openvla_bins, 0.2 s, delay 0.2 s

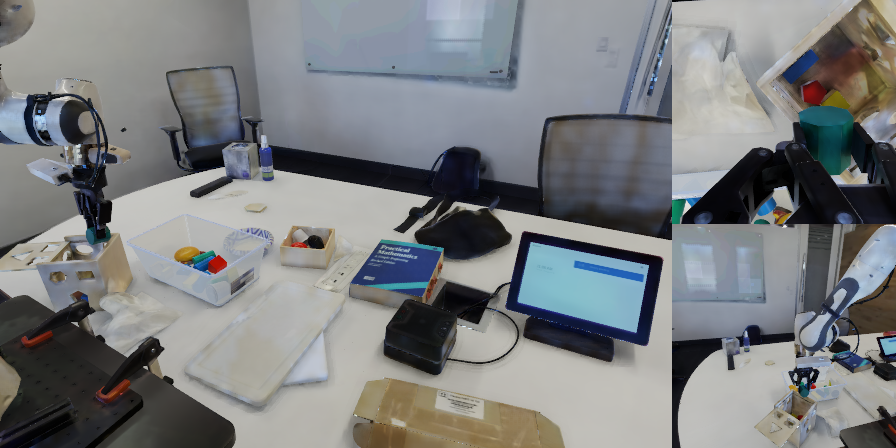R -575 19 1008, -7 94 32, -79 -25 56, 38. Camera 642, -3 -89 -45

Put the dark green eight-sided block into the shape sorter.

121 129 126 126 131 131 1
